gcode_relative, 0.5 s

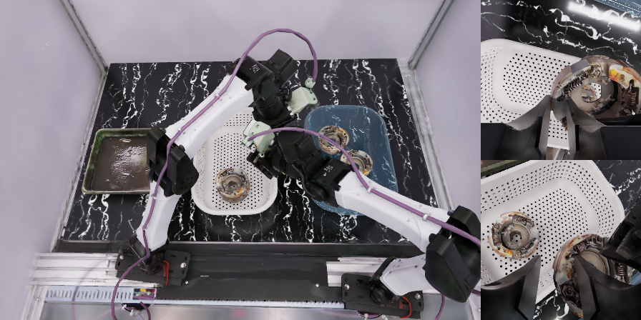R 269 39 204, 51 71 -48, 86 -44 26, 41. L 346 20 199, 13 -33 -93, -92 -39 1, 18. Camera -161 -2 973, 47 10 -88, 13 -99 -4

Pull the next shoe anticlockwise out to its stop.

T1 G91 G1 X-7.4 Y-27.5 Z22.6 A5.6 B5.7 C-10.3 S41.2
T2 G91 G1 X0.5 Y3.9 Z-0.2 A0.3 B0.4 C8.3 S0.0
